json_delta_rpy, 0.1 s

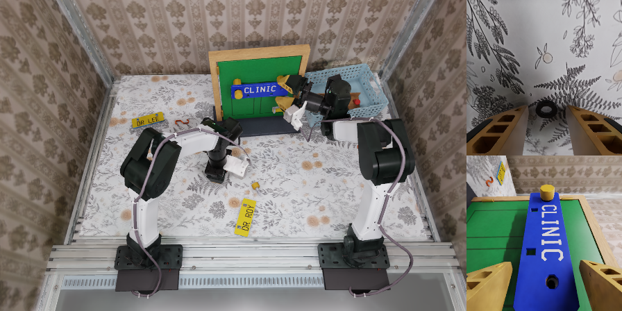R 469 -106 218, 43 90 1, -1 0 100, 73. L 283 97 13, 0 -1 -100, -97 26 0, 41. Camera -181 22 950, 49 3 -87, 0 -100 -3

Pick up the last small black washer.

{"left": {"position": {"x": -1.1, "y": -0.5, "z": 0.1}, "rotation": {"roll": -0.4, "pitch": 0.4, "yaw": 0.1}, "grip": 0.45}}
